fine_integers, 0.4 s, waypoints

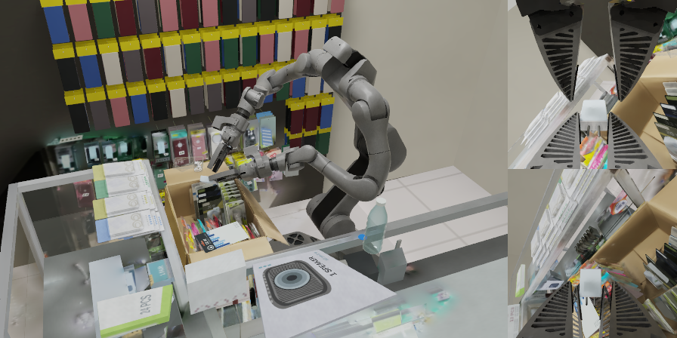R 522 -54 373, 64 37 -67, -39 -59 -70, 67. L 531 -16 341, 92 -28 -26, -38 -60 -71, 49. Camera 898 1486 1443, -28 -78 -56, -94 34 0
52192,-5426,37317,-22545,8509,-6775,6735,53053,-1638,34068,-19283,11992,-16771,4887

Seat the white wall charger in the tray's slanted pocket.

54422,-4377,35908,-22652,8799,-6863,6756,53053,-1638,34068,-19275,11997,-16767,4414
